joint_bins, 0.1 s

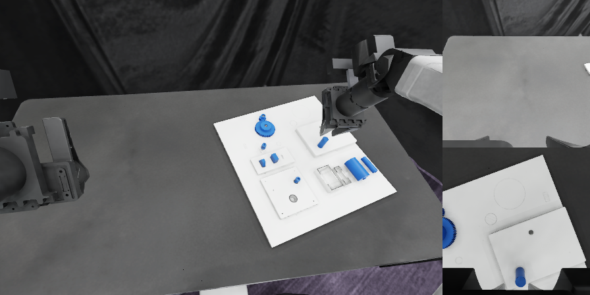R joints -9 120 101 -49 -1 0, 446 -322 84, 37 -5 -93, -16 -99 -1, 31. L joints 0 71 71 -43 1 1, 330 246 232, 73 -1 -68, -3 -100 -1, 74. Camera 157 40 536, 53 -13 -84, -17 -98 4

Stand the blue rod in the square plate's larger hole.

128 128 129 128 128 128 111 128 128 128 128 128 128 254
